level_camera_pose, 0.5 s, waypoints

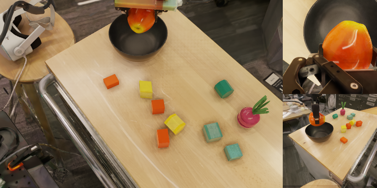R 1 610 568, -1 100 4, -100 -1 3, 72. Camera 726, 0 88 48, 100 0 0
R500652392499600504400499503072

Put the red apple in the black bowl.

R498653399500600500400500506032
